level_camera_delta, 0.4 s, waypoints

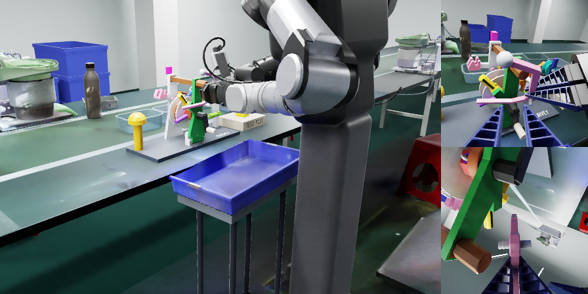R -21 266 1298, -90 37 -22, 39 45 -81, 8. L -24 240 1216, -36 7 93, 92 -15 37, 25. Camera 473, 0 33 94, 100 -1 0

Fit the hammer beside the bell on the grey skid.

R475514481500500499492 L500500500500500500501
